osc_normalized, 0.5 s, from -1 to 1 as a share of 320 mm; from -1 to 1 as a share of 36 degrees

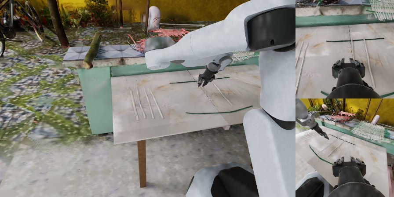R 286 -257 155, 66 34 -67, 50 -86 5, 31. L 439 74 60, 42 -4 -91, -7 -100 1, 27. Camera -363 597 655, 77 -18 -61, -23 -97 0

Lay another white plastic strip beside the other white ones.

[-0.065, 0.398, -0.170, -0.231, 0.197, 0.634, 0.39, -0.014, 0.432, -0.002, 0.009, 0.003, 0.044, 0.38]
